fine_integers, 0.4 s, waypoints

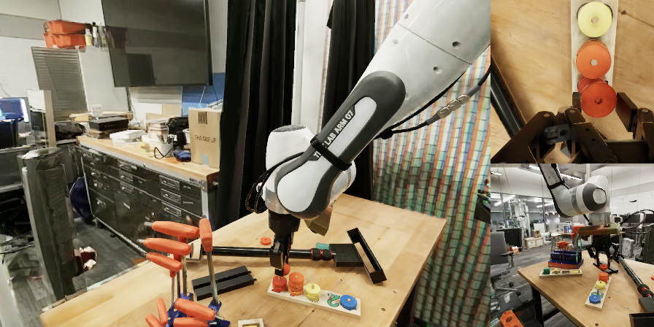R 483 -24 79, 5 -7 -100, -38 92 -9, 36. Camera 132 450 497, 68 -68 -26, -71 -71 -1
48348,-2436,7866,-6050,30449,-1276,3561

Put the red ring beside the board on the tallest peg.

49076,-2476,7284,-6005,30356,-1320,8
